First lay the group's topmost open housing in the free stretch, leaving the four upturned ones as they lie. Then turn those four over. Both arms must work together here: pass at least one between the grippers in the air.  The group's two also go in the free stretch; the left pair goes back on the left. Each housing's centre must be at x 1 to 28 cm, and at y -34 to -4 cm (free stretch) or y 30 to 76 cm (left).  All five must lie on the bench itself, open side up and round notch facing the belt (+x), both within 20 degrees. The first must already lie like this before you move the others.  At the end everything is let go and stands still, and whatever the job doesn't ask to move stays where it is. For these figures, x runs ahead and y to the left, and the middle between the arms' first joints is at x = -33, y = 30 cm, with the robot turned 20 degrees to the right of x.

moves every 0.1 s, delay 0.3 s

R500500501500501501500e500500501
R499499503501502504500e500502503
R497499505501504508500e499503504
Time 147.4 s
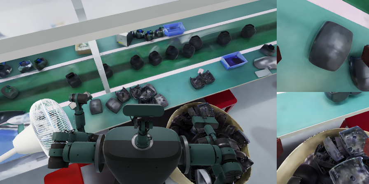C563 R610790353503561579600502494086e616776230 L398795377499595530577481561086e410783309

R495500507501506511500e498505507
R493500509501508514500e497506510
R492500511500509518500e496507512
R490500513500510520500e496508514
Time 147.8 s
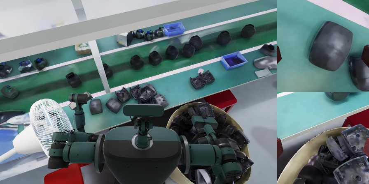C563 R609790355502561579599512489086e616777231 L398795377499595530577481561086e410783309

R489500514501512522500e496507513
R488499515500513524500e495507514
R487498516499513526500e495509517
R486498517499513527500e494508517
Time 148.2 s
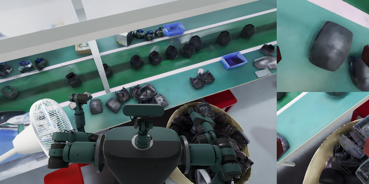C563 R605791360496560580588540474086e614780237 L398795377499595530577481561086e410783309

R485497517499513528500e494507517
R484496518498513528500e494507518
R484495518497513528500e494507520
R484494518497513528500e494506519
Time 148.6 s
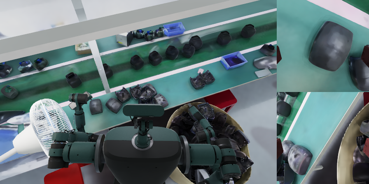C563 R599791366488559580558569458086e612783243 L398795377499595530577481561086e410783309

R485493517497512528500e494506518
R485493516496511527500e494505518
R486492516496510525500e495505518
R486491515496509523500e496504517
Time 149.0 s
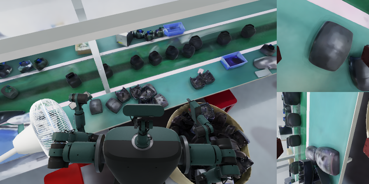C563 R592790373480556581516583447086e610786251 L398795377499595530577481561086e410783309

R488492513496509522500e496503515
R489492512496507519500e496502513
R491493510497506516500e497502512
R493493508498505513500e497501509
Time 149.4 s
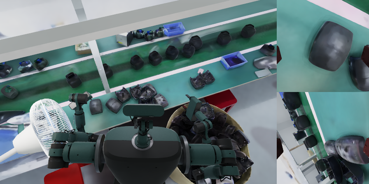C563 R586788379473552581483580442086e608788257 L398795377499595530577481561086e410783309

R495494506498503509500e498501507
R497496504499502506500e499501506
R499497502e500500502
R501498501
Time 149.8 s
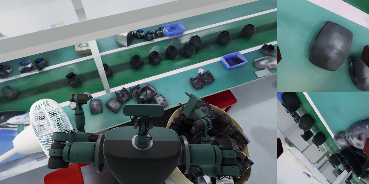C563 R582785383468550581460570441086e606788261 L398795377499595530577481561086e410783309

R501498501
R500498501
R501498501
hold
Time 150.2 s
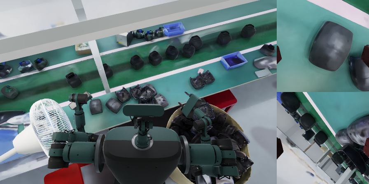C563 R582785383468549581458569441086e606789263 L398795377499595530577481561086e410783309

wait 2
R495502503499500501500e500500505
R480507510496499506500e498501515
R461513520492497512500e496502530
R446516527488497517500e494501543
R437517531484498519500e492498552
R433517532481498519500e491493558
R434515531479499517500e491488561
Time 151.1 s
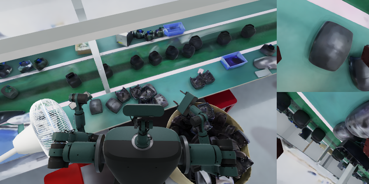C563 R568790391457552574449554433086e605788274 L398795377499595530577481561086e410783309

R440512529478501515500e490483561
R450509527478503512500e491479557
R461507525479504509500e491477551
R472504521483505506500e492478542
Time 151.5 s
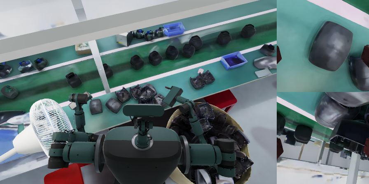C563 R541798404442559557438515423086e602784297 L398795377499595530577481561086e410783309

R481502516487505504500e495482530
R490501510493503502500e497489517
R497499504e499496506
hold
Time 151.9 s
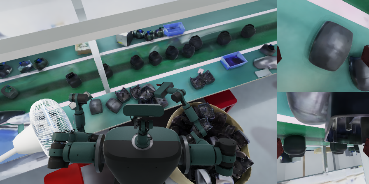C563 R528801413439565545432488427086e599777313 L398795377499595530577481561086e410783309

hold
hold
hold
R499505496498500499460
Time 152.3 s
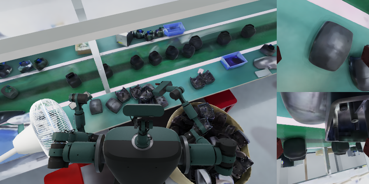C563 R527800414439566545432486428086e599775317 L398795377499595530577481561086e410783309

R497509492496500497460
R497506494497500498460
R497508499499500499474
R496512502500500500486
R495513501500500500495e490503495
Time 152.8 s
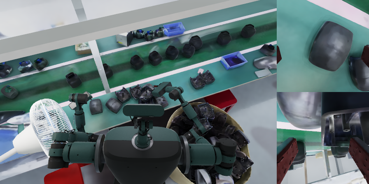C563 R526802412441568542432485429048e598775317 L398795377499595530577481561086e410783309

R495513501e489503495
R496510501
R498505500500500500471
R499501500500500500471
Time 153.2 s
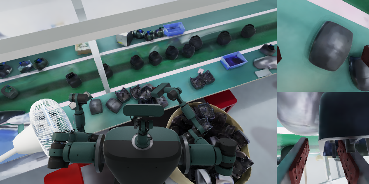C563 R524808412441569542431485429029e595775316 L398795377499595530577481561086e410783309

R500500500500500500485
hold
hold
hold
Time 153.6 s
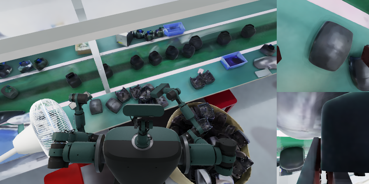C563 R524809412441569542431485429003e594775315 L398795377499595530577481561086e410783309

R500494500
R500488500
R500488500
R501489498
R502488495
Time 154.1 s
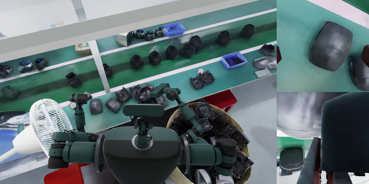C563 R524807412441569542431485429003e594775316 L398795377499595530577481561086e410783309

R502487494
R503487495e496502496
R503487495e495502496
R501487494
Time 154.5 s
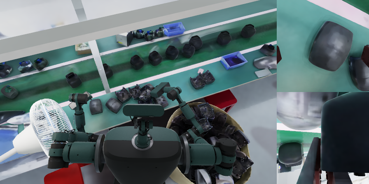C563 R524801410441569542432485429003e594775316 L398795377499595530577481561086e410783309

R502487494
R502493497
hold
hold
